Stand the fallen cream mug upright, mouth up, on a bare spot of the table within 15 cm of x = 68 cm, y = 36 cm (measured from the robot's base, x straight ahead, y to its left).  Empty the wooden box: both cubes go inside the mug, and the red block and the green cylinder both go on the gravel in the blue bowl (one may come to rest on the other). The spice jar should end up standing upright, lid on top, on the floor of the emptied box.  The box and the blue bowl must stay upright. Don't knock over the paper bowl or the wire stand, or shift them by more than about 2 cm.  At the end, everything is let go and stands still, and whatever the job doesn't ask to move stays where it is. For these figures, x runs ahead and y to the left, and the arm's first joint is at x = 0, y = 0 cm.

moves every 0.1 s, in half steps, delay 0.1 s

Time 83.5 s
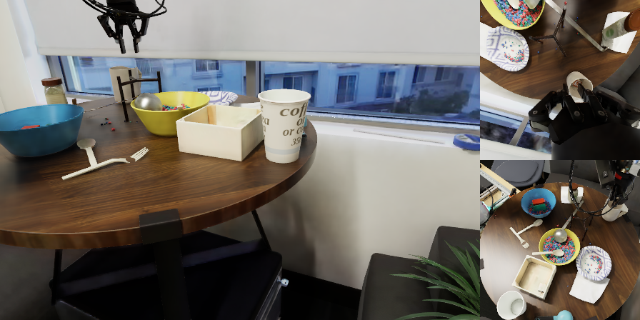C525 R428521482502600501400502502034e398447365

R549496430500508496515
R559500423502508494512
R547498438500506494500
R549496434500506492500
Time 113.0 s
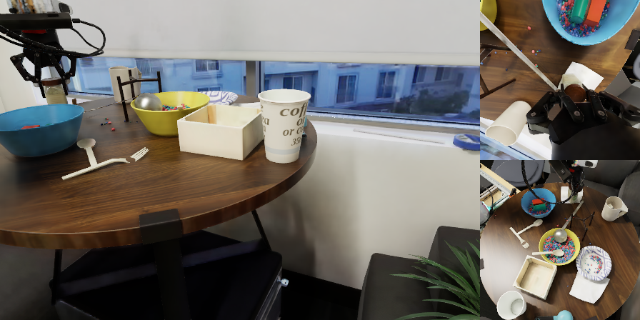C525 R387542446501600500409500458044e389426338

R498476498
R498454498
R502410496
R508374492
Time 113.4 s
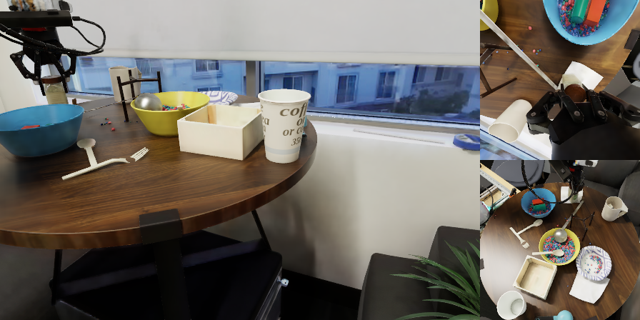C525 R387536447500600501409501459044e389425334

R519352487
R531346483
R525392485
R516440489
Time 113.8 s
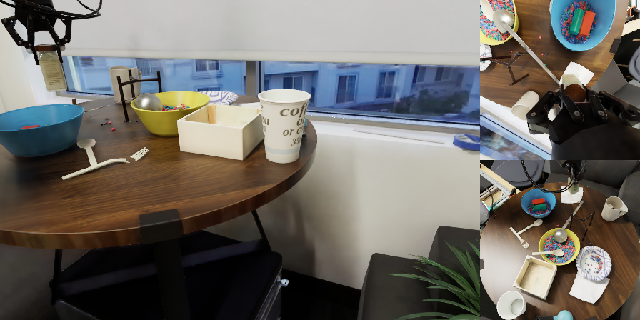C525 R391518445500600502409501459044e389423328

R504480496
R498500498494500500490
hold
R498500508
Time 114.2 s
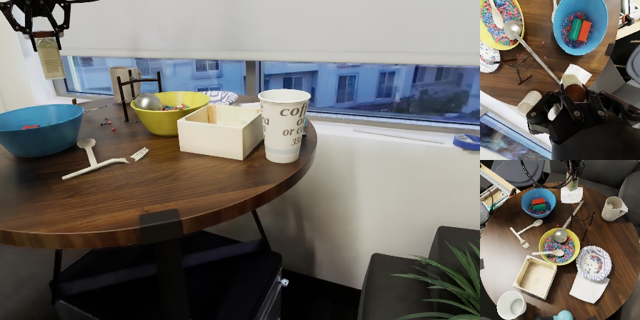C525 R392515443500600500409500459044e390422326

R498498508
R498496508
R500498504
hold
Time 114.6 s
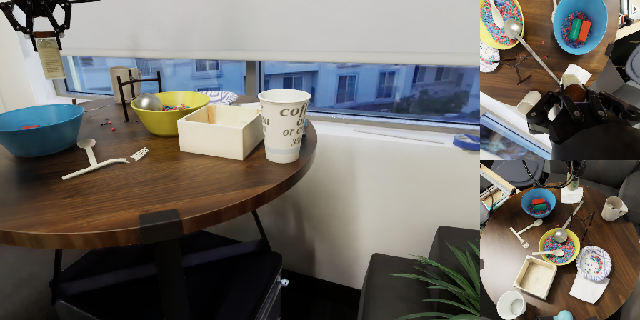C525 R391515445500600500409500458044e390423327

hold
hold
hold
R521494483500506500490
R545490468500510500490
